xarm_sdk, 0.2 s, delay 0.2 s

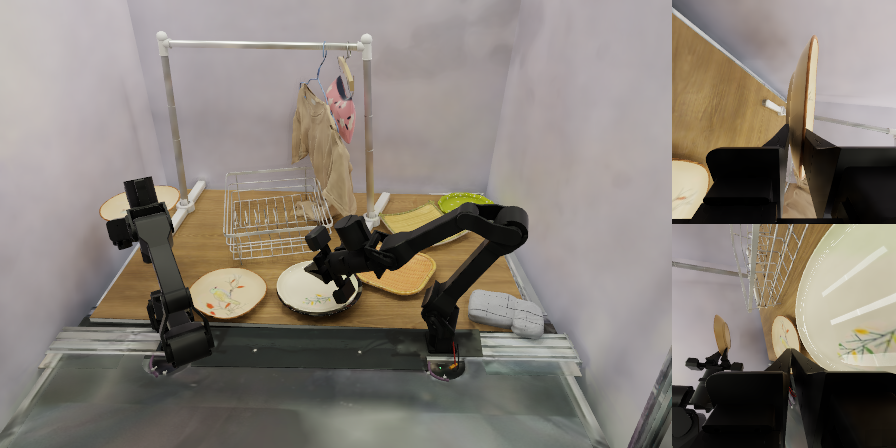R 132 6 118, 42 78 -47, -22 -41 -88, 0. L 188 401 221, 82 41 -40, 36 18 92, 6. Camera -813 -78 822, 85 2 -52, 2 -100 0
right.set_servo_cartesian([131.9, 6.3, 118.4, -117.9, -0.1, -28.3])
right.set_gripper_position(0)
left.set_servo_cartesian([188.1, 401.1, 221.4, 113.6, 0.2, 116.9])
left.set_gripper_position(58)

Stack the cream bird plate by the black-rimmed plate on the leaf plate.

right.set_servo_cartesian([115.1, 68.0, 118.5, -123.4, -0.5, -31.4])
right.set_gripper_position(285)
left.set_servo_cartesian([188.1, 401.1, 221.6, 113.5, 0.2, 116.9])
left.set_gripper_position(0)
